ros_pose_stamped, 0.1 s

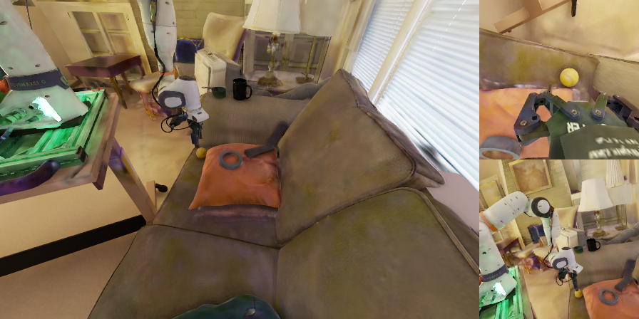R 437 60 92, -1 -3 -100, 38 93 -3, 89. Camera 355 -744 685, 28 68 -68, 93 -37 1
pose: {position: {x: 0.4375, y: 0.0603, z: 0.0920}, orientation: {x: -0.193, y: -0.981, z: 0.015, w: 0.000}}
gripper: {position: 0.0886}

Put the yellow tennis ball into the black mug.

pose: {position: {x: 0.4448, y: 0.0650, z: 0.0862}, orientation: {x: -0.206, y: -0.979, z: 0.004, w: -0.010}}
gripper: {position: 0.0888}
